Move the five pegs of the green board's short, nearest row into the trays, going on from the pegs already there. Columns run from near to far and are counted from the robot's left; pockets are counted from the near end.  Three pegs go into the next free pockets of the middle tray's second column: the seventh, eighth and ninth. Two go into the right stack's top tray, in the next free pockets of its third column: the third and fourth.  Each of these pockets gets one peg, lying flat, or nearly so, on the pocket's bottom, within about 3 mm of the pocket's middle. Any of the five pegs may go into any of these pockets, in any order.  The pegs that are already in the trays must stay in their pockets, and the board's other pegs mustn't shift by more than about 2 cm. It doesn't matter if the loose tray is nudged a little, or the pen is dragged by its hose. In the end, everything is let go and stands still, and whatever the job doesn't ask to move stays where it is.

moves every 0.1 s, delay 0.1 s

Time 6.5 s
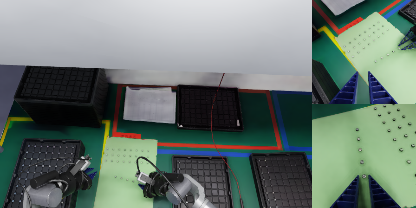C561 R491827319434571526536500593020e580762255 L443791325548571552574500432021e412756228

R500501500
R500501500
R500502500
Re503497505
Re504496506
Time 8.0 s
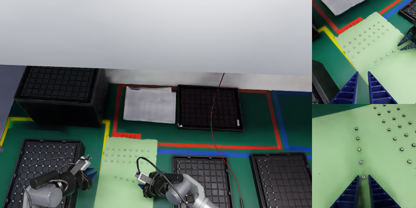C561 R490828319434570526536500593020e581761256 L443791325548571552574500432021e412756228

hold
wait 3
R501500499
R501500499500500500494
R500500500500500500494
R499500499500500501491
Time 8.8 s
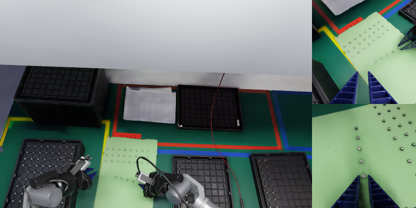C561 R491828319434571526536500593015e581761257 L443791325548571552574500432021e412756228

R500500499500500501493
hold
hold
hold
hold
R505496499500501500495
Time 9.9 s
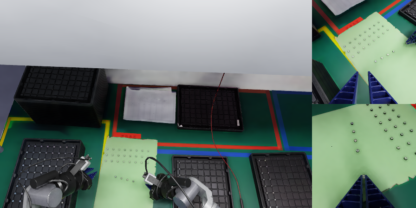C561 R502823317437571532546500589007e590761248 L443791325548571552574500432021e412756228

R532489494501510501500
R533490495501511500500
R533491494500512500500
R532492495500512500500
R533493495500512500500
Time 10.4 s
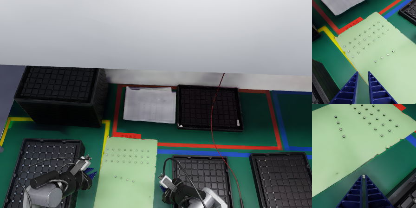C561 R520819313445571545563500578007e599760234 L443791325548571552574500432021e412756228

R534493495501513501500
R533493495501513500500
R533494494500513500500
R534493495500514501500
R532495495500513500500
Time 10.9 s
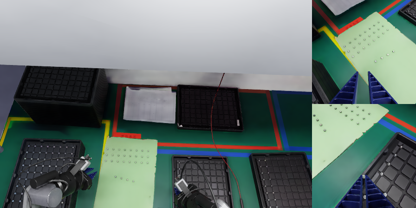C561 R538816310457571557580500560007e603758218 L443791325548571552574500432021e412756228

R531494496501513500500
R534494495500514500500
R529495496500513500500
R529495496501513500500e490498475
R533496495500515501500
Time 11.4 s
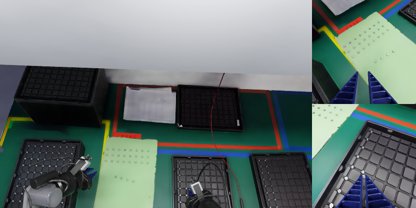C561 R554814307472570565592500539007e601756205 L443791325548571552574500432021e412756228

R530497496500513500500
R530496496501512500500
R533495495500515500500
R529496495500513500500
R528496496501512500500
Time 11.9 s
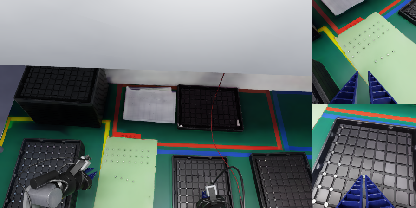C561 R570813304489571570599501516007e596754195 L443791325548571552574500432021e412756228

R534497495501515500500
R529497496500513500500
R529497495500512500500
R534496495501514500500
R531497495500513499500
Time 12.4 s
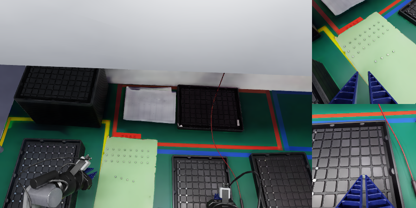C561 R586812301506571571600501491007e591753189 L443791325548571552574500432021e412756228

R531497495500513499500
R534496495501514500500
R532497495500513500500
R533498494500512500500
R535498495501513500500
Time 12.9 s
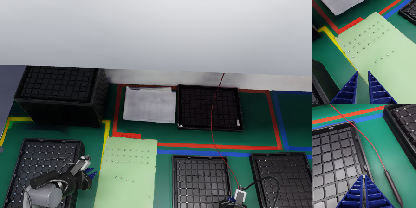C561 R602810298522571567595500468007e586754188 L443791325548571552574500432021e412756228

R535499494500514500500
R535499494500513500500
R536497496501512499500
R536498495500512500500
R536498495500512500500e511500506
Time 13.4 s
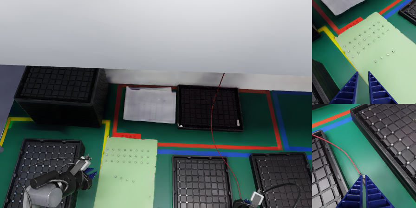C561 R620810294537571560585500447007e586755189 L443791325548571552574500432021e412756228

R536498495501511500500e512499506
R536499495500510499500
R536500495500510499500
R535500495501509500500
R535501495501508500500
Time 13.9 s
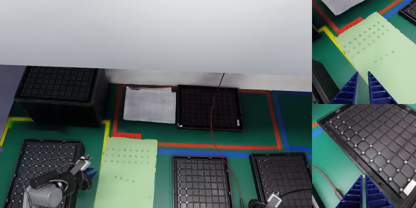C561 R638811290548571552574500432007e591755192 L443791325548571552574500432021e412756228

R536501495501504500500
R533502496
R532502493
R519502496
R515502497
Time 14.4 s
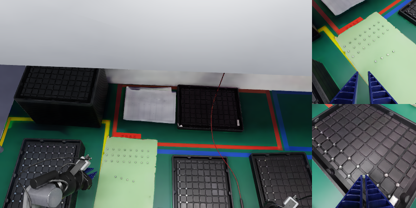C561 R653812287549571551571500430007e597752193 L443791325548571552574500432021e412756228

R514503498
R516503497
R511502498
R509502498
R507503499
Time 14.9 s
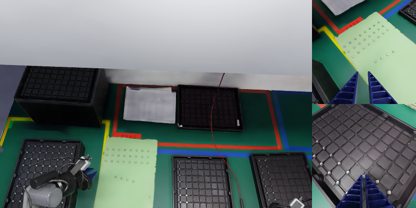C561 R659813286549571551571501430007e599751193 L443791325548571552574500432021e412756228

R507503499
R506502500
R504501501
R503502502
R503503502
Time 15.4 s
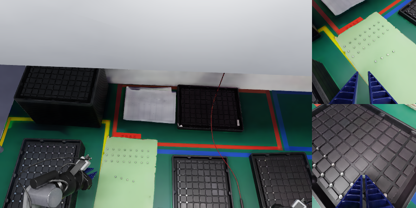C561 R661815285549571550571500430007e600750193 L443791325548571552574500432021e412756228

R502503502
R500502502
R499500503
R499499503
R500499503
R500500502
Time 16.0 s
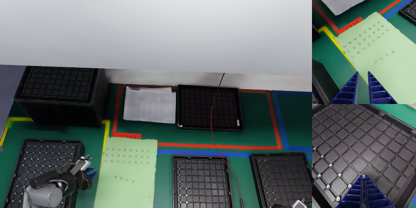C561 R662816285549571551571501430007e600751194 L443791325548571552574500432021e412756228

R500500501
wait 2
R499502503
R498503504
R499503503
R500504502
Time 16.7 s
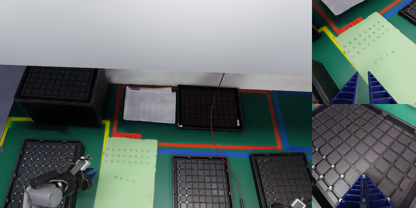C561 R661817287549571551571501430007e600751195 L443791325548571552574500432021e412756228

R500505503
R499504502
R500502500
hold
hold
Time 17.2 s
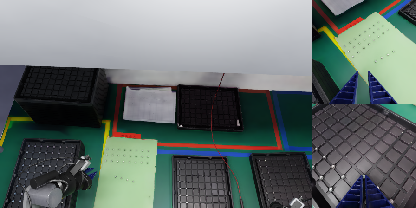C561 R661818288549571551571501430007e600752196 L443791325548571552574500432021e412756228

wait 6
R501501500500500500514
R501501500500500500512
R500500500499500500507
hold
hold
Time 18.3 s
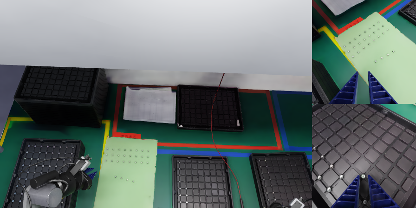C561 R661819287549571550571500430019e600752196 L443791325548571552574500432021e412756228

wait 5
R495496501
R489492502500499500500
R478491504501495500500
R470492503500493500500
R465493504500491500500
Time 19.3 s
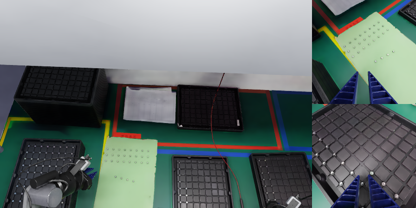C561 R653815289547571553575500434019e599752194 L443791325548571552574500432021e412756228

R464494506500490500500
R465496505500490500500
R465497505500489500500
R465498504499489500500
R465498504499489500500
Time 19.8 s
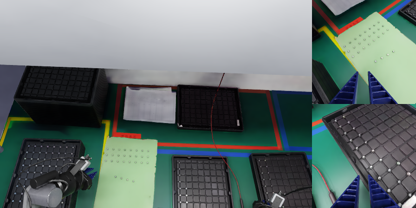C561 R635812293536570561586500450019e597750189 L443791325548571552574500432021e412756228

R465498505500488500500
R465499505500487500500
R465500505500488501500
R464500505500487501500
R463500505500486500500
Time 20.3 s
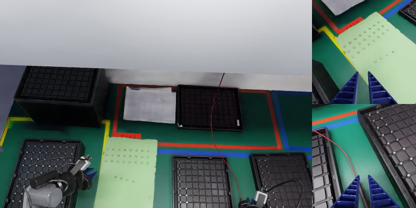C561 R617811297520570568596500471019e598747187 L443791325548571552574500432021e412756228

R466500504500487500500
R466500504500487500500
R465501505499486500500
R468501505499487501500
R468499506500487501500e506500506
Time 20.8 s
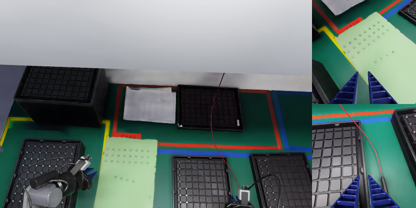C561 R599811300503571571600500495019e602745188 L443791325548571552574500432021e412756228

R465500506501486500500e505502507
R469500506501488500500
R469500506500487500500
R465500506500486501500
R469500506500488501500
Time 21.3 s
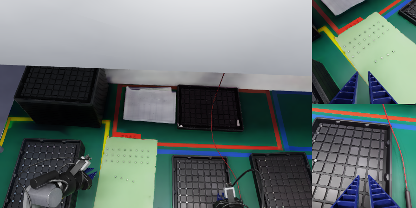C561 R582811303486570570598500520019e607745194 L443791325548571552574500432021e412756228

R470501505500487500500
R467502506500485500500
R470502505500488500500
R470502505500488500500
R466502505500486500500
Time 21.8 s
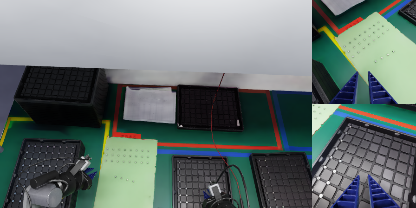C561 R566812306470570564590500543019e611747203 L443791325548571552574500432021e412756228

R470501506500487500500
R469502505500488500500
R467503506500487500500
R467503506500487501500
R469503506500487500500
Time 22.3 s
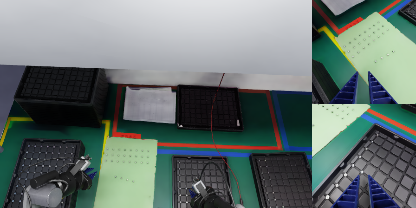C561 R549813309455570556578500563019e613750216 L443791325548571552574500432021e412756228

R466503505499487500500
R465502506500488500500
R465503507500488500500
R465504506500488500500
R466503507500488500500
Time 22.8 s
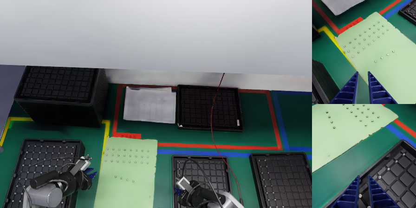C561 R531814312444570544561499579019e609753232 L443791325548571552574500432021e412756228

R465504505499489500500
R465504507500489500500
R465505506500489500500
R467505506500491500500
R466505505500491500500
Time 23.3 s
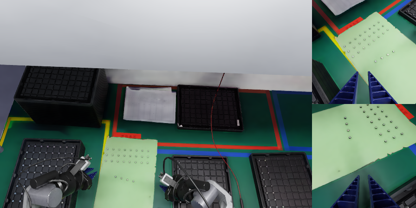C561 R513816315437570532544499590019e600757246 L443791325548571552574500432021e412756228

R466506505500491500500
R466507507499495500500
R466508506499498500500
R468507505
R481504503
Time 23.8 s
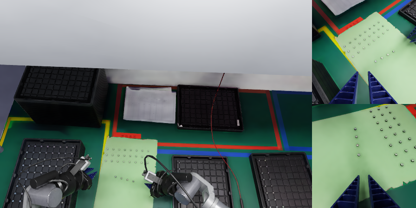C561 R495820318434571526536500593019e588759255 L443791325548571552574500432021e412756228

R484505503
R483507504
R482506503
R489504503
R491504502
